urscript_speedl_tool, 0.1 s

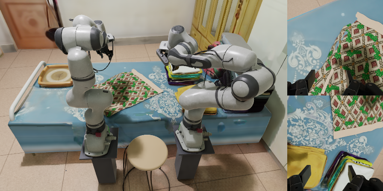R 186 715 1163, 0 91 42, -47 -37 80, 75. L -303 785 1400, 2 94 35, 95 9 -30, 64. Camera 1070, 0 65 76, 100 0 0

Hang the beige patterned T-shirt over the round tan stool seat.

speedl(in_tool([0.048, 0.008, 0.013, 0.06, 0.00, -0.02]), a=5) # right
rq_move(37) # right
speedl(in_tool([0.032, -0.001, 0.037, -0.01, -0.03, 0.04]), a=5) # left
rq_move(69) # left
